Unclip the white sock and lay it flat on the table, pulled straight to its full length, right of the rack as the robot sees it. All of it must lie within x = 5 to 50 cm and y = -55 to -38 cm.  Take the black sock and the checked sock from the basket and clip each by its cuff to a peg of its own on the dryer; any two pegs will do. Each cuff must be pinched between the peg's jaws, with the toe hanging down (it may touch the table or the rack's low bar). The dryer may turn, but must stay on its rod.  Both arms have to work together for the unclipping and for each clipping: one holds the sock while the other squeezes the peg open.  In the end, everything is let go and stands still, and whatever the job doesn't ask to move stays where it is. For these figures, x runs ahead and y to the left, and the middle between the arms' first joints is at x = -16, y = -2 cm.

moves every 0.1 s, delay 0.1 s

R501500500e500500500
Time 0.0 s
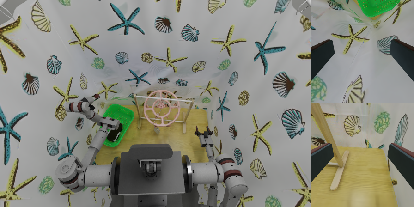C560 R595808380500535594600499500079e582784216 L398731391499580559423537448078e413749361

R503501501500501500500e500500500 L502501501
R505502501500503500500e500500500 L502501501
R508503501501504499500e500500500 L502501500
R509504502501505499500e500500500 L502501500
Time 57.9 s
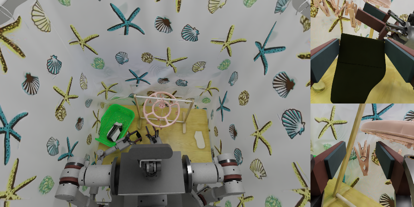C560 R487803379461465585590466527047e572800247 L469816364584507554555490417066e403797234

R498498504
R499498504
R499498504
R498498504
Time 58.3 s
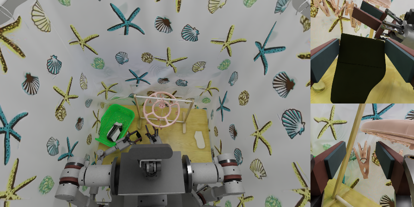C560 R486802380461465585590466527047e572801248 L469816364584507554555490417066e403797234

R498498504
R499498504
R499499504
R498499503
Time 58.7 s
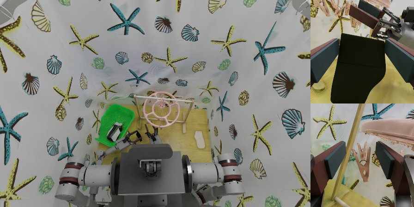C560 R485801382461465585590466527047e571801249 L469816364584507554555490417066e403797234

R498498503
R499498504
R499498504
R499499502
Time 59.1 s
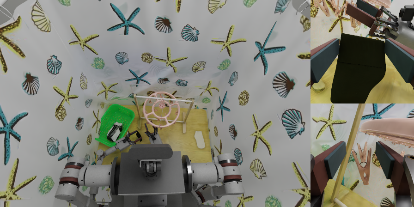C560 R485801383461465585590466527047e571801250 L469816364584507554555490417066e403797234

R499500501499500500460
R500500500499500500460e504502502
R500499500500501500465e505502503
R499500500501500500479
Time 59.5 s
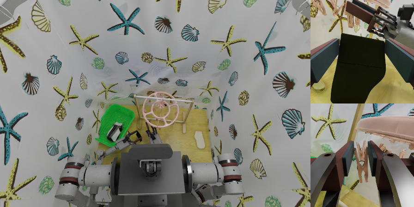C560 R485801384462466586590466527016e571801251 L469816364584507554555490417066e403797234

R500500500500500500490
R500500500500500500493
R500500500500500500493
R500500500500500500493
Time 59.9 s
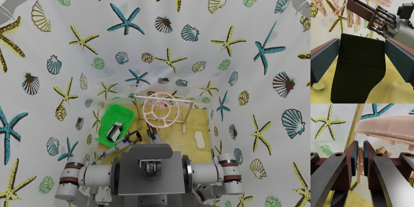C560 R484800384461466586590466527008e571802252 L469816364584507554555490417066e403797234

hold
hold
hold
hold
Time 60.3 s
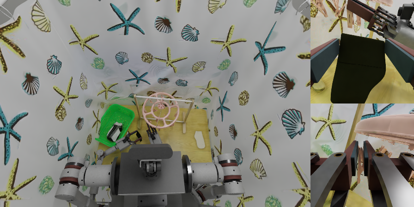C560 R484801384461466586590467527008e572802252 L469816364584507554555490417066e403797234

R501499500e500500499
R503497499500499502493e500499496
R506495497499497503493e500498492
R510494497499496504493e500496488
R514495497499496505493e500496486
